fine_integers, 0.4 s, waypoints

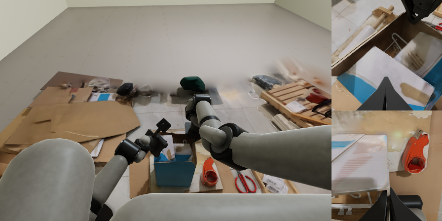R 517 -74 309, -3 0 -100, -3 -100 0, 3. L 469 69 358, 48 -54 -69, -76 -65 -1, 0. Base. Camera 65 60 976, 70 1 -72, 1 -100 0
51681,-7403,30861,31392,-400,-407,253,46914,6899,35754,23922,-11025,10232,0,0,0,0

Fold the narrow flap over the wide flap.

51681,-7403,30861,31392,-400,-407,3162,46207,9822,39339,23998,-10988,10197,0,0,0,-5
